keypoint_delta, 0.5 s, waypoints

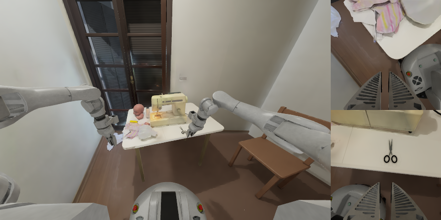R 199 532 574, -12 94 32, 94 0 35, 30. L -375 533 482, 3 100 6, 93 0 -38, 19. Base. Camera 592, 0 46 89, 100 0 0

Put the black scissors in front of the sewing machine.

R500500500496500498504500502 L500500500495500502504500498 B524507492
